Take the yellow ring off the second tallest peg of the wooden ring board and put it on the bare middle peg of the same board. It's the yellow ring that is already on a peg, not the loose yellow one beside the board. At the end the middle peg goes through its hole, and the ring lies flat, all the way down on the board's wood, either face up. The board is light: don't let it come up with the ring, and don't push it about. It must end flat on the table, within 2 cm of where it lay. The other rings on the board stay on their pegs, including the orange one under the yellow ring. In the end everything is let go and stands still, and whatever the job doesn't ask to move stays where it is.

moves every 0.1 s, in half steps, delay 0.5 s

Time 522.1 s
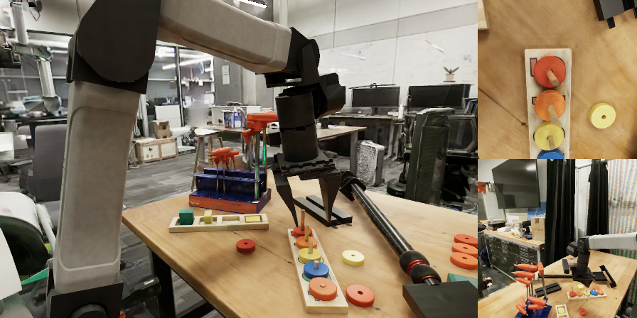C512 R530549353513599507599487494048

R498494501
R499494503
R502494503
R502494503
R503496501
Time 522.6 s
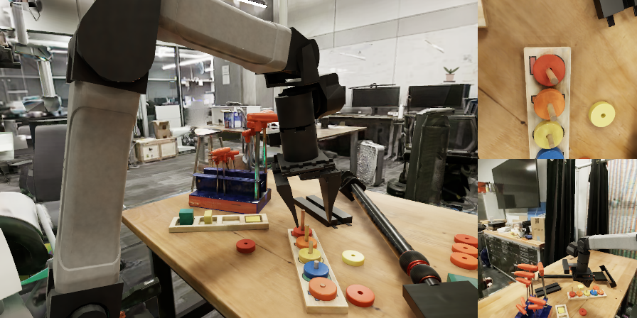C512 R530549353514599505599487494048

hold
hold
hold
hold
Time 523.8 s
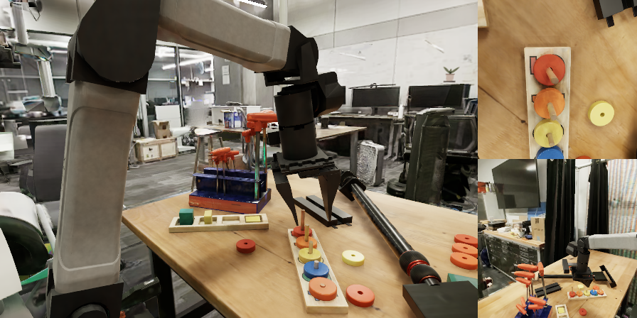C512 R530548353514599505599486494048

hold
hold
hold
hold
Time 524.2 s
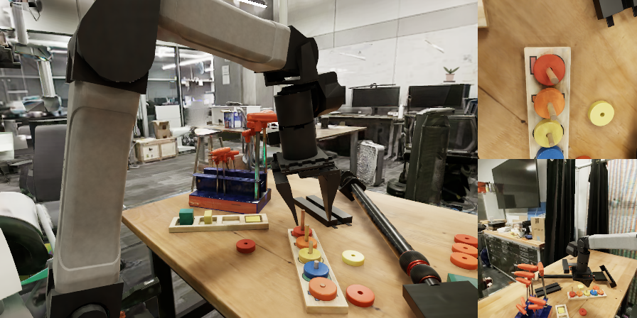C512 R530548353514599505599486494048

done
